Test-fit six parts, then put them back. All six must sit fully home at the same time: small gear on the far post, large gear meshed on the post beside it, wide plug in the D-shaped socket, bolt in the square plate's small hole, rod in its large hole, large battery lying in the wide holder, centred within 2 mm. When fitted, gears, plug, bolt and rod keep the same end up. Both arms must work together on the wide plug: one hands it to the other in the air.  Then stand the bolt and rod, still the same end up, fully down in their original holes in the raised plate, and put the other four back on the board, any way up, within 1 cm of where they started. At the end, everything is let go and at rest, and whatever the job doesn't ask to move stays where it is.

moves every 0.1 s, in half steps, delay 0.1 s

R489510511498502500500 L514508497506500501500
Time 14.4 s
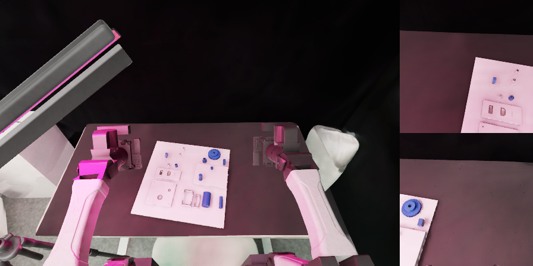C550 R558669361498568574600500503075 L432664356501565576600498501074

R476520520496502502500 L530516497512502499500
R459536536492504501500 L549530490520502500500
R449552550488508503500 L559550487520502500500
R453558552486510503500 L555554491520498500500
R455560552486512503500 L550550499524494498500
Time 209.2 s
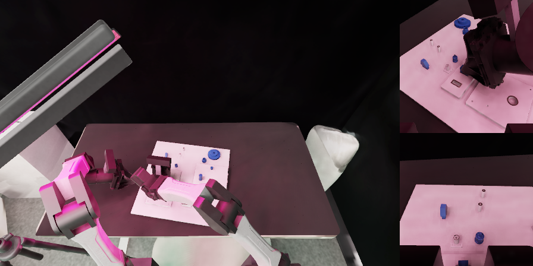C550 R461714374514542589599498485010 L427703358583546532537499407028

hold
hold
hold
R496486500501500506491
R494470499503500508491
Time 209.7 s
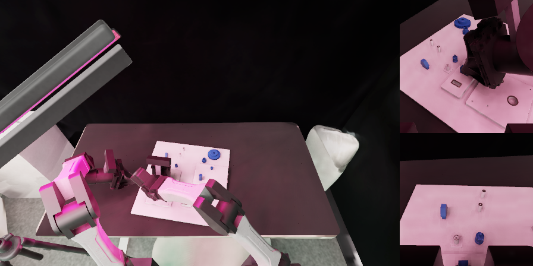C550 R461714374514542590599498485010 L427703358583546532537499407028

R494452501505500510491
R492436503505500514491
R492414503509500517491
R492396503510500521491
R492368503514500525491
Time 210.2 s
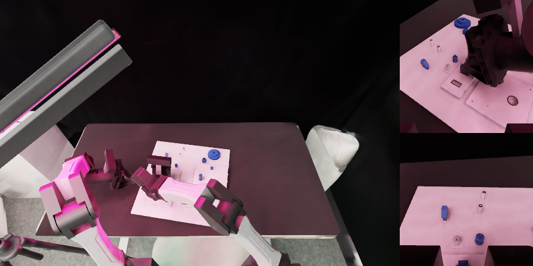C550 R461710374512542590599502486010 L427703358583546532537499407028

R494352503518502528491
R504350504518502528491
R512358503516502526491
R541390508513502517491
R569422514511502509491
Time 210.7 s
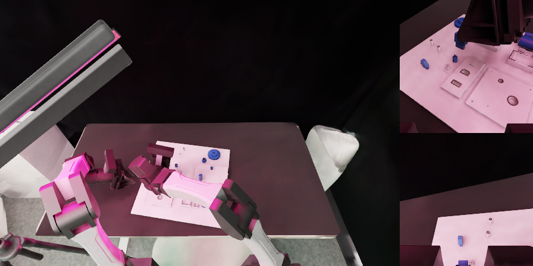C550 R459687374504534594597521488010 L427703358583546532537499407028

R583448519510502501491
R590462526510502497491
R586464528510500497491
R586462526510498497491
R560458521510498499491
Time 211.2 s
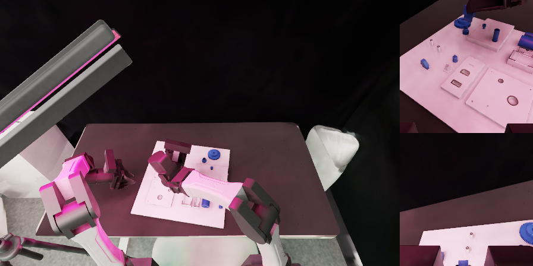C550 R477686378506532595597519488010 L427703358583546532537499407028

R562456522512498499491
R566458520512496499491
R585466520510496497491
R568464520510498497491
R566462522512498497491
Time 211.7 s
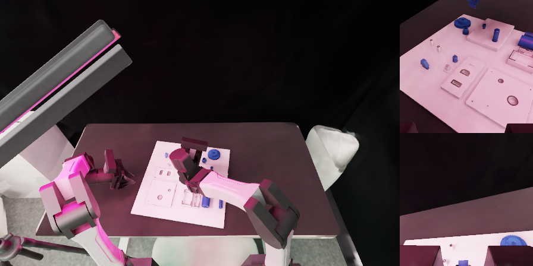C550 R492684381506528596598518489010 L427703358583546532537499407028

R566464520512496497491
R581470517510496495491
R567468518508500497491
R566466520510498497491
R567466518510496497491
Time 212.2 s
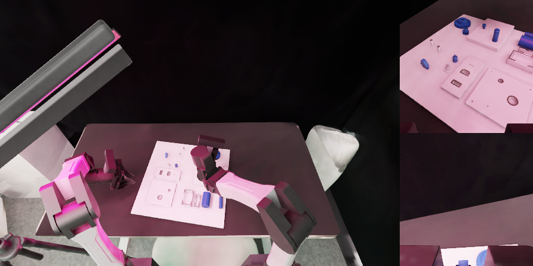C550 R504683385505524597598518490010 L427703358583546532537499407028

R583474517510496495491
R569474518509498495491
R565480518509498493491
R561490516509496493491
R559496511507496493491
